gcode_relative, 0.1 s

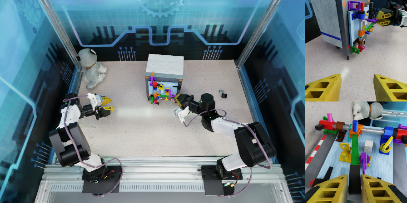R 357 -88 165, 63 74 -23, 7 24 97, 13. L 306 259 190, 42 -88 -21, -90 -43 0, 39. Camera -151 34 984, 51 1 -86, 0 -100 -1

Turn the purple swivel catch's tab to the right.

T1 G91 G1 X2.3 Y-0.7 Z-0.1 A0.0 B0.0 C1.0 S0.0
T2 G91 G1 X0.0 Y0.0 Z0.0 A0.0 B0.0 C0.0 S39.8
